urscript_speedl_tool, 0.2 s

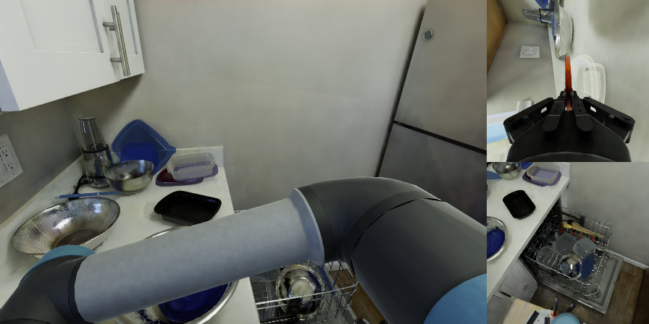R -360 426 197, -80 28 53, 24 96 -16, 6. Camera 534, 0 41 91, 100 -1 0

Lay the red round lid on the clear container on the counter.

speedl(in_tool([0.001, 0.003, 0.002, 0.00, 0.00, 0.00]), a=5)
rq_move(196)
